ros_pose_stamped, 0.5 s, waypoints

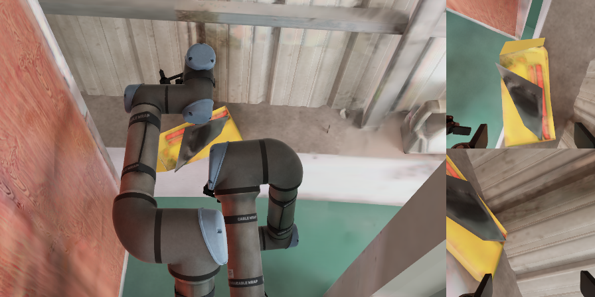R 596 -222 793, 92 -26 -29, 17 -41 89, 88. L 705 -122 960, 7 12 -99, 100 1 8, 88. Camera -95 33 2564, 37 -12 -92, -31 -95 0
right_pose: {position: {x: 0.5962, y: -0.2220, z: 0.7930}, orientation: {x: 0.717, y: 0.363, z: 0.439, w: 0.402}}
right_gripper: {position: 0.0876}
left_pose: {position: {x: 0.7045, y: -0.1219, z: 0.9604}, orientation: {x: -0.701, y: -0.710, z: -0.069, w: 0.016}}
left_gripper: {position: 0.0876}

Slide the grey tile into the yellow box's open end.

right_pose: {position: {x: 0.5918, y: -0.1249, z: 0.6504}, orientation: {x: 0.535, y: 0.469, z: 0.472, w: 0.521}}
left_pose: {position: {x: 0.7436, y: -0.1939, z: 0.8069}, orientation: {x: -0.631, y: -0.775, z: -0.003, w: 0.002}}
